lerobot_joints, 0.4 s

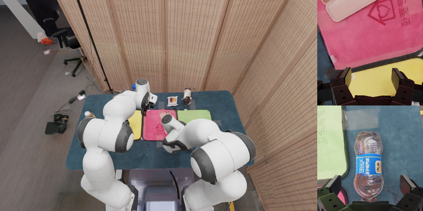R joints 25 -3 -3 -157 -27 140 95, 335 -157 101, -5 -33 -94, -100 8 2, 85. L joints -25 14 10 -120 -3 134 46, 557 101 172, 0 0 -100, -97 24 0, 59. Camera -116 -26 1214, 57 3 -82, 1 -100 -2
{"right_j1.pos": 25.5, "right_j2.pos": -3.5, "right_j3.pos": -3.1, "right_j4.pos": -156.7, "right_j5.pos": -26.7, "right_j6.pos": 139.8, "right_j7.pos": 94.6, "right_grip.pos": 100, "left_j1.pos": -24.7, "left_j2.pos": 14.3, "left_j3.pos": 9.9, "left_j4.pos": -120.2, "left_j5.pos": -3.3, "left_j6.pos": 134.0, "left_j7.pos": 46.0, "left_grip.pos": 70}

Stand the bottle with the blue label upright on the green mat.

{"right_j1.pos": 23.2, "right_j2.pos": 7.3, "right_j3.pos": -5.9, "right_j4.pos": -157.0, "right_j5.pos": -39.1, "right_j6.pos": 150.7, "right_j7.pos": 103.5, "right_grip.pos": 100, "left_j1.pos": -24.7, "left_j2.pos": 14.3, "left_j3.pos": 9.9, "left_j4.pos": -120.1, "left_j5.pos": -3.3, "left_j6.pos": 134.0, "left_j7.pos": 46.0, "left_grip.pos": 70}
